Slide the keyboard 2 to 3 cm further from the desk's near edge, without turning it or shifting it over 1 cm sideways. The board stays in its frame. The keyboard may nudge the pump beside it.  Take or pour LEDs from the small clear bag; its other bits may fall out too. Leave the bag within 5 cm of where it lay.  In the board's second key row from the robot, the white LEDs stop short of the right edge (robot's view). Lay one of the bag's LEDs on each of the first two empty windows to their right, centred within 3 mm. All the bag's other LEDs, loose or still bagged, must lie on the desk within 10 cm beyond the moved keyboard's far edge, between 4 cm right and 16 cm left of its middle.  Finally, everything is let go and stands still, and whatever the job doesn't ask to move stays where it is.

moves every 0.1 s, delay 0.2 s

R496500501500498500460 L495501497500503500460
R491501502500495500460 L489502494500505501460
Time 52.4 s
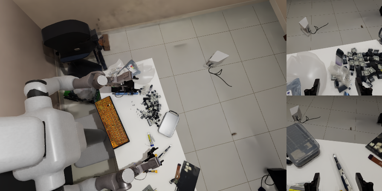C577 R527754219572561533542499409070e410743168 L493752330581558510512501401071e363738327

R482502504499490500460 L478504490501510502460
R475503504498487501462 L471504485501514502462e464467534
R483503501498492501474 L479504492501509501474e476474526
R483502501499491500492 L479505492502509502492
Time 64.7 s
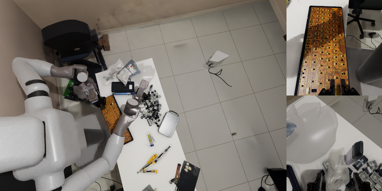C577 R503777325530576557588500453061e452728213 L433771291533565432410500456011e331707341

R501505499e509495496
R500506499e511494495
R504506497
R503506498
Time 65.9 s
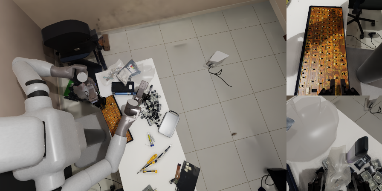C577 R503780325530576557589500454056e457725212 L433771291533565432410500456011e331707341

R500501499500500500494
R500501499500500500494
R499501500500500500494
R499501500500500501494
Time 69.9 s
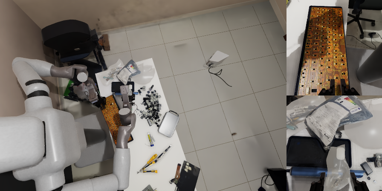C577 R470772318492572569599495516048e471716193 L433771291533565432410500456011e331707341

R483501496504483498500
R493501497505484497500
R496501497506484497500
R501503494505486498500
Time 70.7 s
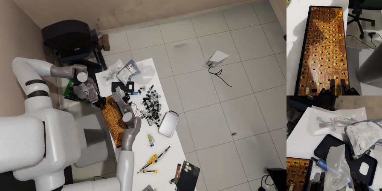C577 R462772315467561572583484553048e475711189 L433771291533565432410500456011e331707341

R513503474506498500500e495506473
R510502477508499500500
R507501479509500500500
R505500486510501500500
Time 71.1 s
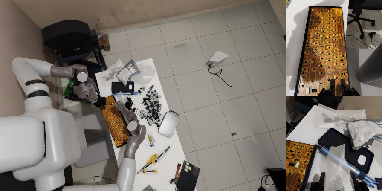C577 R467771305464554576580477555048e474712180 L433771291533565432410500456011e331707341

R503500490510501500500
R506501497506504501500
R510503501501507502500
R514501508497510503500
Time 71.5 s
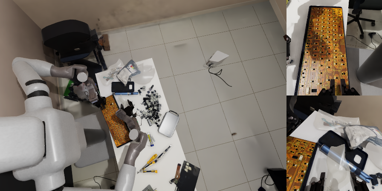C577 R469771302466544583581470549048e472714174 L433771291533565432410500456011e331707341

R518501512493513504500
R519499515492514504500
R520498516492514504500
R520498516491514504500
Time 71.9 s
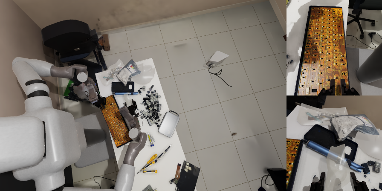C577 R478772307481552584592479534048e472714177 L433771291533565432410500456011e331707341

R520498516491514504500
R520497516492514504500e498506519
R521498516492514504500e497507522
R519500516492514505500
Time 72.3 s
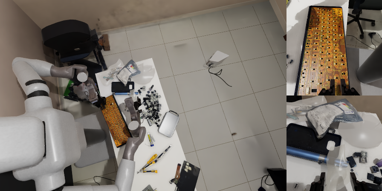C577 R488772312496563578598488515048e472715184 L433771291533565432410500456011e331707341

R519500516492515505500
R518500515493515505500
R516500515494515505500
R513504513495516505500
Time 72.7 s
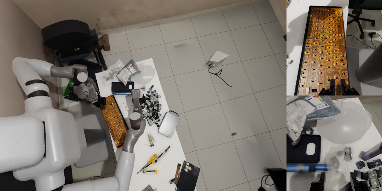C577 R495773317506571570600494497048e470717193 L433771291533565432410500456011e331707341

R508507511496517505500
R504510509497515505500
R501509508499512504500
R500508505499508503500
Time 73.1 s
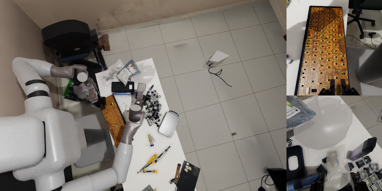C577 R501775321519576562596498473048e467719202 L433771291533565432410500456011e331707341

R499508503499505503500
R500508503500504502500
R500509502500504502500
R499508501500503502500
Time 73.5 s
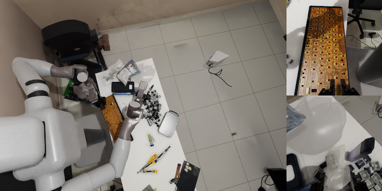C577 R502777323523577560594500465048e463721207 L433771291533565432410500456011e331707341

R499506501500502501500e502497502
R499506501500502501500e503496502
R502504500
R501502500
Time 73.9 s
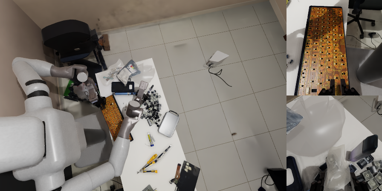C577 R502780324524577559592501461048e463721208 L433771291533565432410500456011e331707341

hold
hold
hold
R499500500500500500514
R500500500500500500511
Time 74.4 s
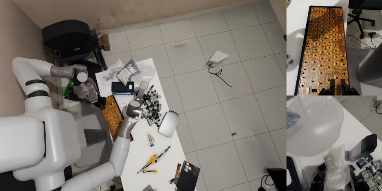C577 R502780324524577558592501461050e463721209 L433771291533565432410500456011e331707341

R499500500500500500506
hold
hold
hold
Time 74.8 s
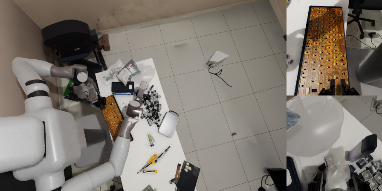C577 R502780324524577559592501461058e463721209 L433771291533565432410500456011e331707341

R500497499
R499494499
R498485494
R496478489
R493477481
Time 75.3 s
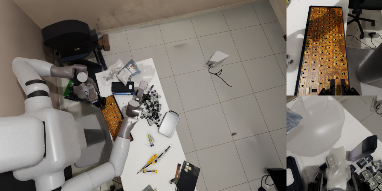C577 R501777323524578558592501461058e463722206 L433771291533565432410500456011e331707341

R490479474501499500500
R493486478e509497474
R496491476500497500500e513492471
R498491468499495498500
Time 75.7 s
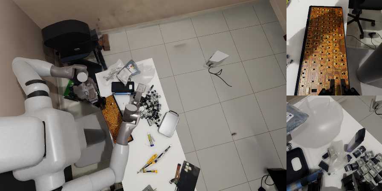C577 R497769315523577559592503461058e465723197 L433771291533565432410500456011e331707341

R499492466500496499500
R497495466500495500500 L503501501501501500489
R498497463500494500500 L506501502502502500489
R500497462500494499500e509481458 L508501503503503501500
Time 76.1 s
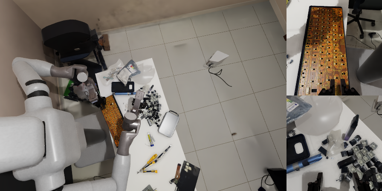C577 R495765302519577561595502469058e468720184 L433771291533565432410500456004e332707342

R503497476500497498500e508483474 L505501502502502501500e510499511
R502497476499497498500 L510502505504504501500
R498495470500495499500 L516503507507506502500
R501496462500495499500 L522502509509507501500
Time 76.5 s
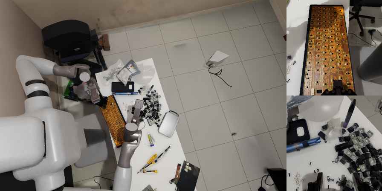C577 R494764291515577562597501475058e470714170 L436772292529568433408500460000e337708346

R502498475499497499500 L514501506505504500500
R502498476499497499500 L515501506505504501500e525498516
R498495470500494500500 L518503508508506503500e536500519
R502496461500494499500 L524502511510508502500
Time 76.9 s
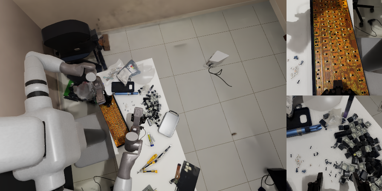C577 R493763280510577563598501482058e469708159 L443773295523575437406501467000e348710352

R503498476500497499500 L517500507506505500500
R502498476499498499500 L518499506505504500500
R498496470500495499500 L519503508508507502500e535501509
R501496462500495499500 L526501509509507502500e543499510
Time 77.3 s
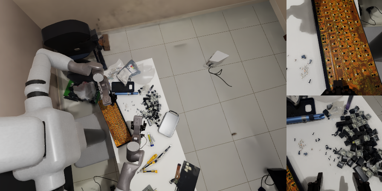C577 R492762268506577564599501489058e467702148 L449774298515582444403501475000e361711357

R501498475499497499500 L517500508506504501500
R501498476499497499500 L519501507505504500500
R498496473500495500500 L519505509506506502500
R502498470499496499500 L522503507506505501500e533495504
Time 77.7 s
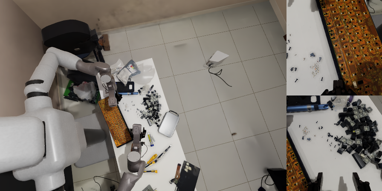C577 R492761255501577564600501497058e462696139 L458775302508588453401500485000e374712359

R502498482 L515502504504503500500e522487508
R501499489 L511504507503502500500
R500498492500499500500 L511506507
R500499492 L511506505
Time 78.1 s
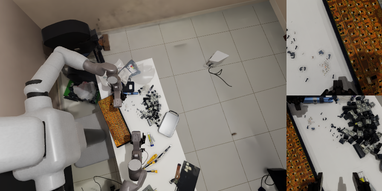C577 R492760248500577564600500500058e459692134 L464776304505590457401501489000e383711360

R501499493500499499500 L509505504501500501500e514490504
R501499494 L507504503e514486507
R501500496 L506503506
R501500498 L505504504
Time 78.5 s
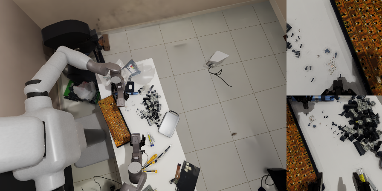C577 R492760246499577564600500501058e458691133 L467778305505590457401500489000e386710360

L506504502
L506504503e509490504
L504503502e508487505
L502502505
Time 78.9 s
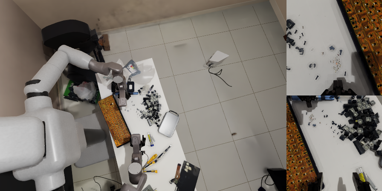C577 R492760246500577564600500501058e458691132 L470779305505590457401500489000e389708361

L500501502
hold
hold
L501501496501504500500
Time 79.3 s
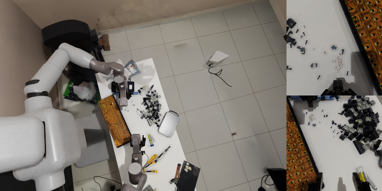C577 R492760246500577564600500501058e458691132 L470780306505590458401500489000e391706361

L502502492501508500500
L504502485500512500500
L505503483500515500500e526495496
L506504483500514500500e526492496
L506505488501511500500
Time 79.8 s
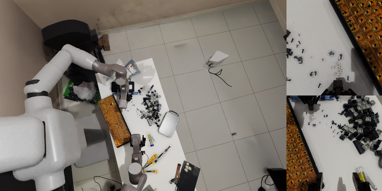C577 R492760246500577564600500501058e458691132 L471781300496590458400500508000e398707360

L503506491500506500500
L502506495
L501507499e507490502
L500507499e507487503
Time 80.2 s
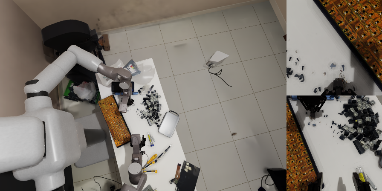C577 R492760246500577564600500501058e458691132 L473783296494590458401500515000e404705359

L500504503
L499503503
L499502504
L500502507
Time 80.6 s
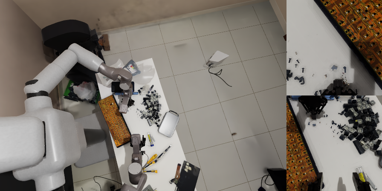C577 R492760246500577564600500501058e458691132 L473784296494590458401501516000e405703359

L500502510
L501502513e502489504
L501502514e503487505
L502502516
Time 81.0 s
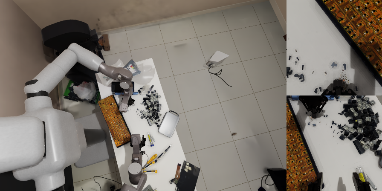C577 R492760246500577564600500501058e458691132 L474784299493590457401501516000e405701360

L501502512
L500502510
L499497506
L499493503e502487504
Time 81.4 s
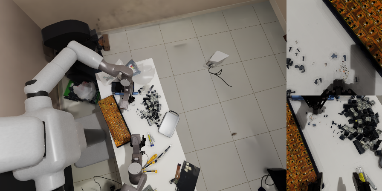C577 R492760246500577564600500501058e458691132 L474784303494590458401501516000e405698361

L498493502507495499514e501484505
L497495505514491499511
L494497501515490499508
L495499500515490498500
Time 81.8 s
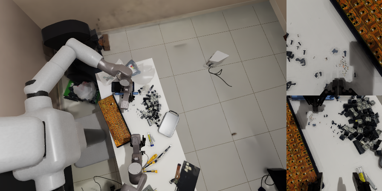C577 R492760246500577564600500501058e458691132 L473782305498595470400499505011e406695362

L496499498508495499500
L498499496
hold
hold
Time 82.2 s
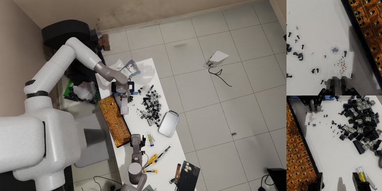C577 R492760246500577564600500501058e458691132 L472782305501598479400500498011e406694362

L499503498
L498505497
L498505497
L499505498
L500506500
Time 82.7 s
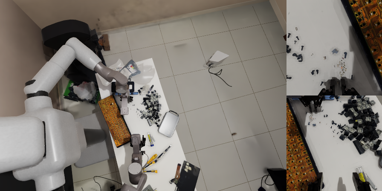C577 R492760246500577564600500501058e458691132 L472783304501598479400500498011e406694362

L499505501500500500495e503495500
L499504500500500500495e504494500
L499504501
L500503501
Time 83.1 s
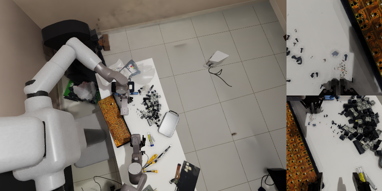C577 R492760246500577564600500501058e458691132 L472784304501598479400500498003e407693362

L500503501
L500502502
L499502502
L499503501
L499503501
L499502502
L499502502
L499503501
L499492502
L499481502
L501484500
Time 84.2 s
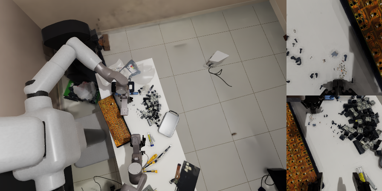C577 R492760246500577564600500501058e458691132 L472782304500598479400500498002e407692362

L502493499
hold
hold
L499495497
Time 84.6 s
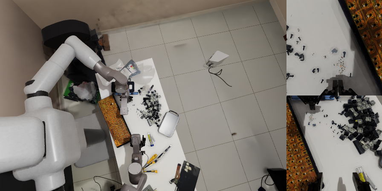C577 R492760246500577564600500501058e458691132 L472779304501598479400500498002e407690363

L499490494
L498486481500498500500
L496485470500496499500
L497490477
L496496477500497499500e510499496
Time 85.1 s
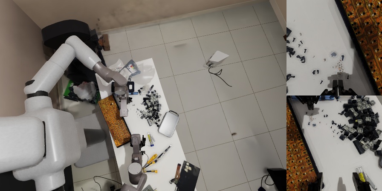C577 R492760246500577564600500501058e458691132 L471775298502598480400500494002e408690362

L495499470500493499500e514505492
L492499463500495499500
L492500462500494500500
L492500461500493499500
